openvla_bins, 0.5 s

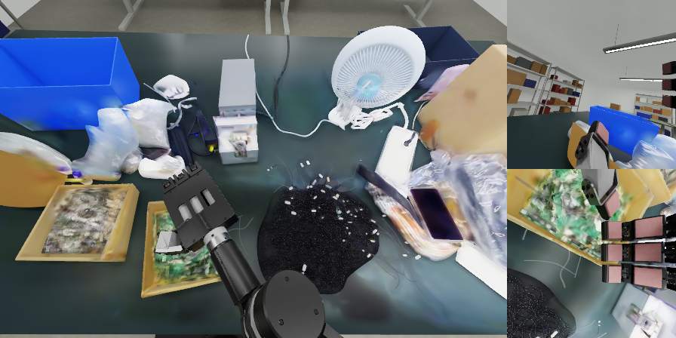R -164 126 503, -87 23 43, 20 -64 75, 10, tips -19 94 158, -32 98 129, -35 119 106, -36 141 85. L -583 87 312, -4 -41 91, -4 91 41, 122, tips -34 -91 164, 69 -223 214, 66 -250 189, 61 -267 155. Camera 586, 2 -49 -87

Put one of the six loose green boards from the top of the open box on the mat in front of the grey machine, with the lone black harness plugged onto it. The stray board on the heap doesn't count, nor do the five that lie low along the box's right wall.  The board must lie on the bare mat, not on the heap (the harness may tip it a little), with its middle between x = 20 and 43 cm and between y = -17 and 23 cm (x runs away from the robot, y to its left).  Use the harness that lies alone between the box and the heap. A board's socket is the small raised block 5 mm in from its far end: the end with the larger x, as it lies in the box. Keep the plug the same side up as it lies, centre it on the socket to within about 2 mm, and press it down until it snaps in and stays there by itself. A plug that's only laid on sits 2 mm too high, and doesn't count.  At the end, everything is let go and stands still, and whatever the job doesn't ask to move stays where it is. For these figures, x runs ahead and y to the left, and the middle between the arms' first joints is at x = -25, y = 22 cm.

126 129 127 128 128 128 20 128 128 128 128 128 128 128 128 128 128 128 128 128 128 128 128 128 128 255 128 128 128 128 128 128 128 128 128 128 128 128
